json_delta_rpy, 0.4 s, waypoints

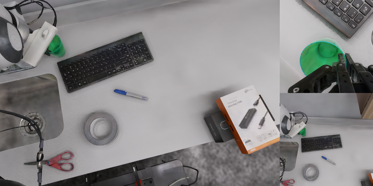R 721 102 72, 12 -12 -99, -70 69 -17, 4. Camera 294 -150 758, 25 -7 -97, -26 -97 0

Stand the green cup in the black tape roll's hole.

{"arm": {"position": {"x": -0.1, "y": 0.2, "z": 69.3}, "rotation": {"roll": 0.0, "pitch": 0.2, "yaw": -0.1}, "grip": 0.00}}
